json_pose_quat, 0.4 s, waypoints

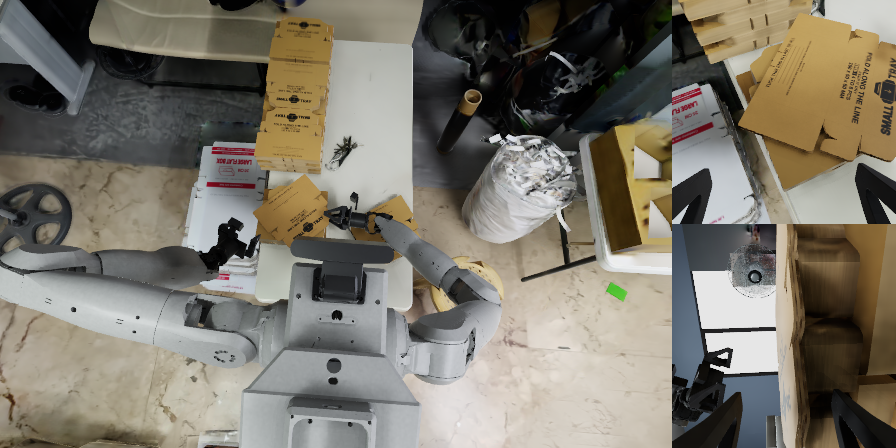R 451 56 105, 10 99 -8, -1 -8 -100, 57. L 337 323 212, 72 -33 -60, -41 -91 1, 90. Camera -5 6 1470, 30 1 -95, 8 -100 1
{"right": {"position": [0.451, 0.056, 0.105], "rotation": [0.677, -0.735, 0.037, -0.034], "gripper": 0.057}, "left": {"position": [0.337, 0.323, 0.212], "rotation": [0.097, 0.876, -0.189, 0.434], "gripper": 0.090}}

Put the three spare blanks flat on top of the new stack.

{"right": {"position": [0.449, 0.005, 0.106], "rotation": [0.676, -0.735, 0.038, -0.035], "gripper": 0.059}, "left": {"rotation": [0.096, 0.877, -0.188, 0.431]}}
